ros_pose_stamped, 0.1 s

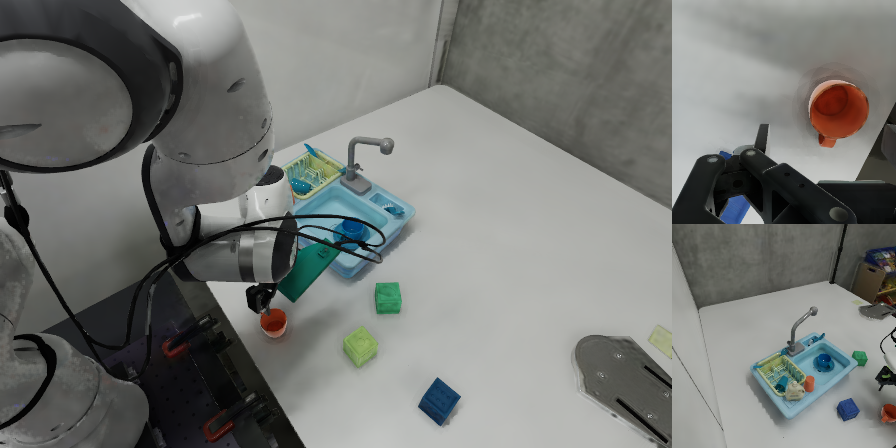R 361 52 105, -3 -1 -100, -96 -28 3, 84. Camera 191 -363 828, 41 53 -75, 79 -61 0
pose: {position: {x: 0.3614, y: 0.0524, z: 0.1050}, orientation: {x: 0.800, y: -0.600, z: -0.009, w: 0.014}}
gripper: {position: 0.0837}

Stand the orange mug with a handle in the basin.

pose: {position: {x: 0.3426, y: 0.0510, z: 0.1010}, orientation: {x: 0.836, y: -0.549, z: 0.000, w: -0.001}}
gripper: {position: 0.0847}
